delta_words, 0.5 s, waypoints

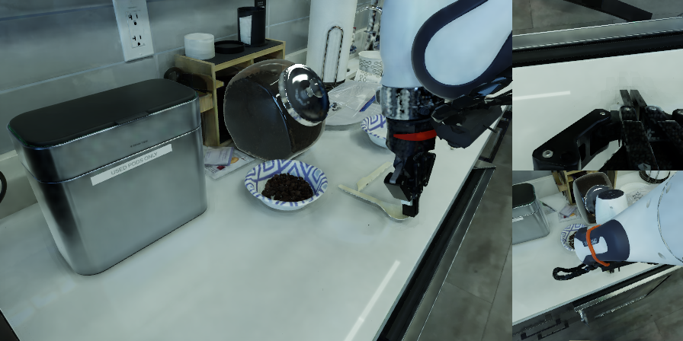R 267 378 467, 17 97 -16, -72 1 -69, 6. Camera 405, 0 54 84, 100 0 0

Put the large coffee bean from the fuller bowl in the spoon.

R left 13 up 4 away 7 tipaway 1 tipleft 1 close 6
